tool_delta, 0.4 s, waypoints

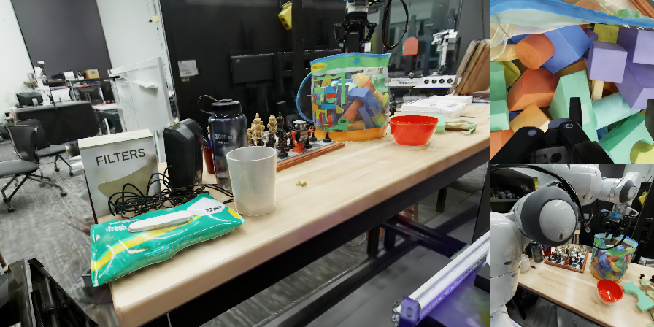R 385 -39 1038, -10 99 -4, -98 -9 20, 49. Camera 271, -3 32 95, 100 8 0

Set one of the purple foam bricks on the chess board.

R494512610494524512501
